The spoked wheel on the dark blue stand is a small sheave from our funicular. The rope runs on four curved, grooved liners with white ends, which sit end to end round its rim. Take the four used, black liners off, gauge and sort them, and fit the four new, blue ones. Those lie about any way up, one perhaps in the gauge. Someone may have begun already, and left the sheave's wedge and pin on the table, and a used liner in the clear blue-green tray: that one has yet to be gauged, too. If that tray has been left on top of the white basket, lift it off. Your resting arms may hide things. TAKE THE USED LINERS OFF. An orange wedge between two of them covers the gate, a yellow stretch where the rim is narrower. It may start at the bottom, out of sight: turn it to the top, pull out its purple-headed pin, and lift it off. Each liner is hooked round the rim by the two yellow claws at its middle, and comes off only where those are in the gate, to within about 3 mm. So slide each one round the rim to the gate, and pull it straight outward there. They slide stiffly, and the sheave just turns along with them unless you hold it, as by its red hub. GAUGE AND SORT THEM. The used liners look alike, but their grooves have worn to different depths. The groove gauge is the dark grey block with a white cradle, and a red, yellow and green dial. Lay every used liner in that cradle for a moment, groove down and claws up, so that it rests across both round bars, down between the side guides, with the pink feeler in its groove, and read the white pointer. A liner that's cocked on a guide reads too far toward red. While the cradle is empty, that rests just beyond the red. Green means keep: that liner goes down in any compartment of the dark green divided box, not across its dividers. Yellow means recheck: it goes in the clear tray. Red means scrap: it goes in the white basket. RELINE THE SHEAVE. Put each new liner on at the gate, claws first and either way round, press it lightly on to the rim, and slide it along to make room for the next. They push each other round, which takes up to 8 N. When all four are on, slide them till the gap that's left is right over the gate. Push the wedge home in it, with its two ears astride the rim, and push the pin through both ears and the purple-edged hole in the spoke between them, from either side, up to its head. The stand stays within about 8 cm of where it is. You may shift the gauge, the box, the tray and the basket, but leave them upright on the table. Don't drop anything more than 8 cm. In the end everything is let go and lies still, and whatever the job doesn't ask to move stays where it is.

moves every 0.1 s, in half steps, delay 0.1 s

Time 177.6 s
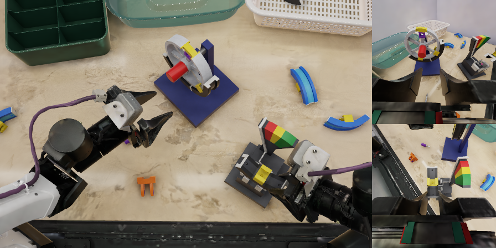C571 R540673286430551549559503581030 L489675329577505563563502422050

R512424503502508492490 L507468536505496487500
R509414512501508494490 L510464527507498488500
R507426511503506495490 L509472524505498491500
R510430527503508495490 L510476519502498492500
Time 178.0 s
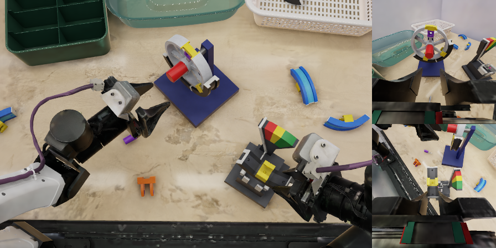C571 R539661286430551549558502581030 L488675333576504565565500424050

R514434540502512492490 L509476517502500492500
R515426555502514492490 L508476514504500493500
R509438544504508493490 L508478514504500493500
R509444544506506494490 L509478512504500493500
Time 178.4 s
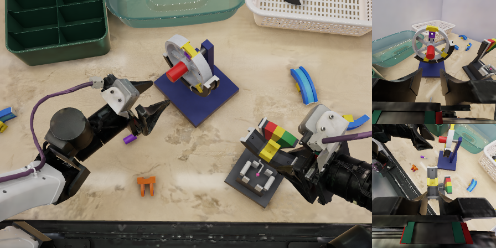C571 R539651293434553553564502577030 L488675334575504566566500425050

R511446548506506494490 L508482509503500495500
R512436563506510494490 L506486506
R510446554506508494490 L503492502
R509456556504506493490
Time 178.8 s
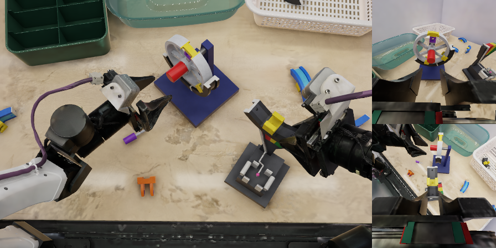C571 R540644303438554557568502573029 L489672336575501566566499425050

R513460561504506493490
R517452575506508494490
R514456556507506495490
R513464558507504495490
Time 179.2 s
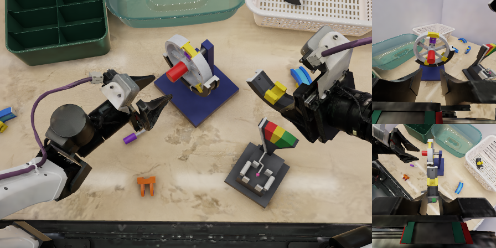C571 R541642312442557558571502570029 L489672336575501566566499425050

R515468562507504495490
R518460580509508496490
R516466565509506496490
R513470565509504496490
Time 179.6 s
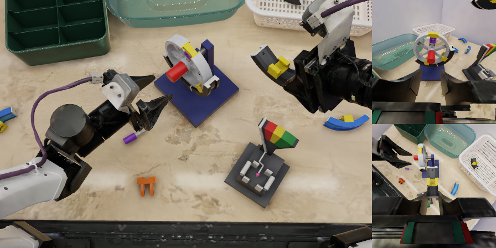C571 R543640325446560559575503566029 L489672336575501566566499425050

R516468569510504494490
R521466588512506495490
R517472570512504495490
R518480568510504494490
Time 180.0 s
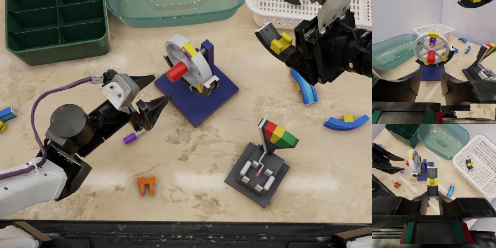C571 R545641336449562560578503563029 L489672336575501566566499425050

R520478569510504494490
R524472586512506495490
R521476568512504495490
R524486567510504494490
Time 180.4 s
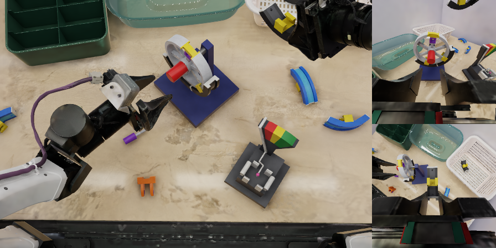C571 R548642347452563561580503560029 L489672336575501566566499425050

R524486567510504494490
R530484584510506494490
R524484567510504494490
R525492565510504494490
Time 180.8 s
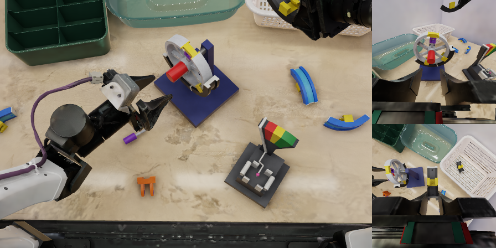C571 R552645357455564562582503557029 L489672336575501566566499425050

R527494564510504494490
R535492580510506494490
R530488568512504495490
R530498564510504494490
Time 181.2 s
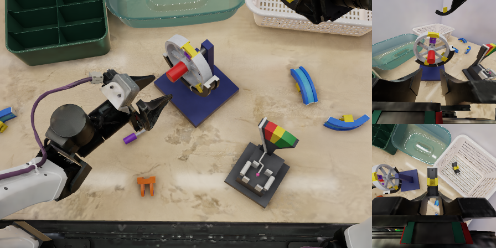C571 R556649367457565562584503554029 L489672336575501566566499425050

R531500562508504493490
R536500574511504493490
R531494562511504493490
R534506557508504493490
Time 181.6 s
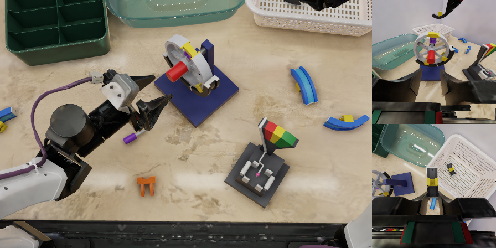C571 R560654377460566563586503551029 L489672336575501566566499425050

R536506558508504493490
R544506572509506492490
R536502558508504493490
R538510554507504492490
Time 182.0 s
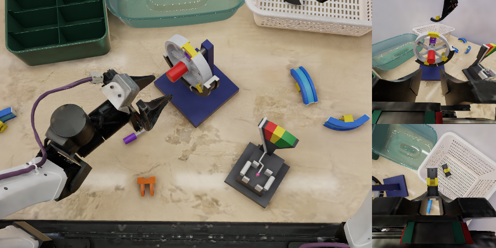C571 R564659384462567563587503549029 L489672336575501566566499425050

R539514553507504492490
R546516561508506493490
R539508548508504493490
R540516546507504492490
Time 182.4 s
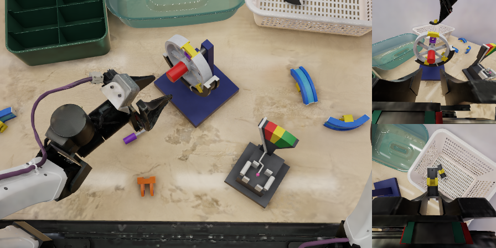C571 R571667392464569563589504546029 L489672336575501566566499425050

R541516549507504492490
R544514556508504491490
R551528555507506492490
R556538551502506492490
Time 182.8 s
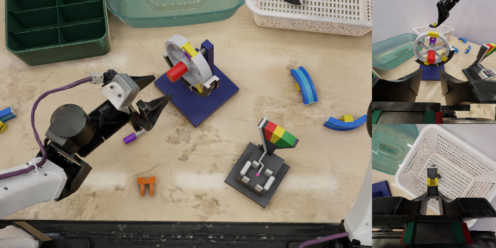C571 R576674399466569564590503544029 L489672336575501566566499425050

R545526538504506493490
R543522537505504491490
R542524531502504492490
R546520540506504490490
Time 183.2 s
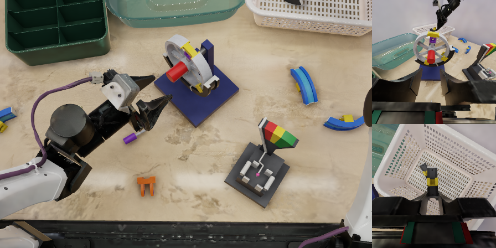C571 R583683405469571564591504540029 L489672336575501566566499425050

R550528541505506491490
R546534531505506491490
R544528532509506492490
R532522525510504490490
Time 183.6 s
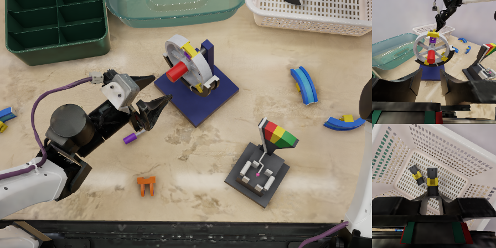C571 R589691411471570565593503538029 L489672336575501566566499425050

R521516524512502491490
R513520517509500492490
R510516510505500491490
R508506509507500492490
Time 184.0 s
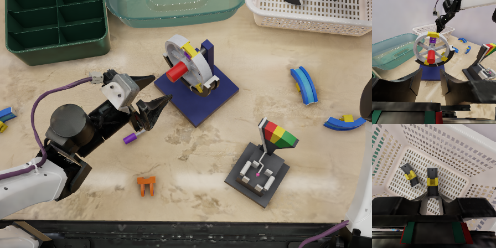C571 R591697412472569566593502537029 L489672336575501566566499425050

R509502508505500491490
R508508502502500492490
R508504502502500492490
R506506501502500492490
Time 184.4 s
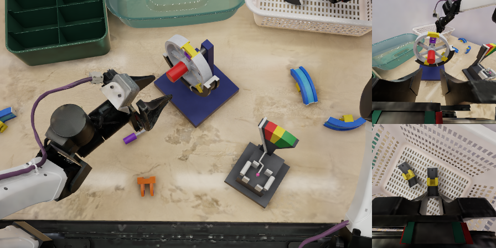C571 R591700412472569567593502537029 L489672336575501566566499425050

R507506500502500492490
R508498502502500492490
R509488505505500491490
R509480508507500492490
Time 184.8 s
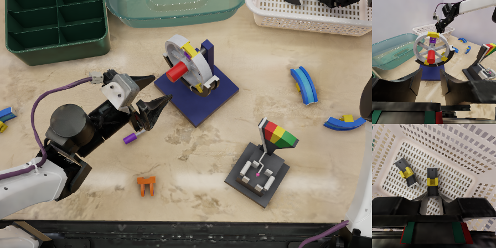C571 R591704411472570565593503537029 L489672336575501566566499425050

R509480508507500492490
R508480507505500491490
R507482504505500491490
R507482504504500493490
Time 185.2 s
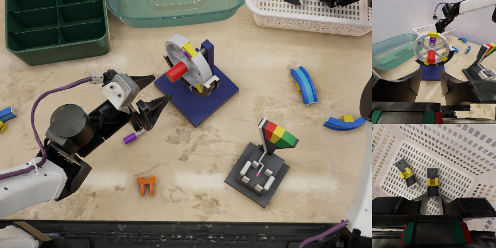C571 R591703412472570566593502537029 L489672336575501566566499425050

R507482504504502493490
R505482503
R502482504
R501482503
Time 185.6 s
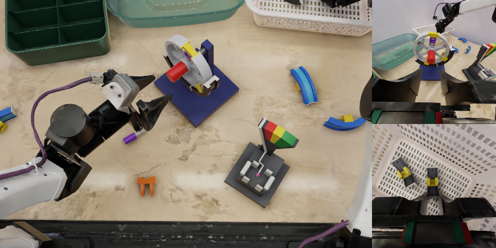C571 R592704412474570566593500537029 L489672336575501566566499425050

R499482502
R499482502
R499482502
R499482502
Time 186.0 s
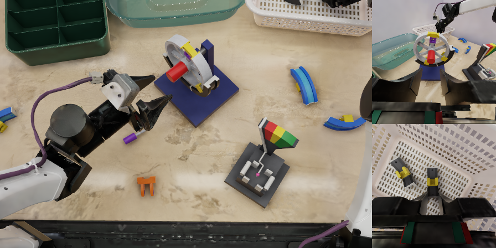C571 R592704412475571566593499536029 L489672336575501566566499425050

R499486502
R497492501
hold
hold
